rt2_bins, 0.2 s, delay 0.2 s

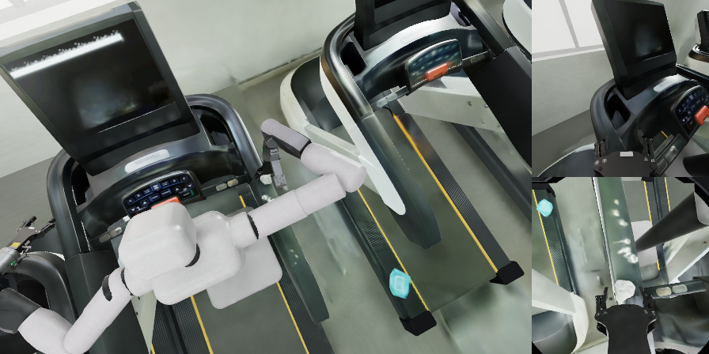R 193 -329 912, -29 20 -94, 18 97 15, 70. L 357 523 1029, 70 -42 -58, -50 -87 3, 70. Camera -75 -204 2041, 23 -10 -97, -41 -91 0

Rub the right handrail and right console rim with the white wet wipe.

0 128 128 128 129 128 128 145 128 128 128 128 128 128 0
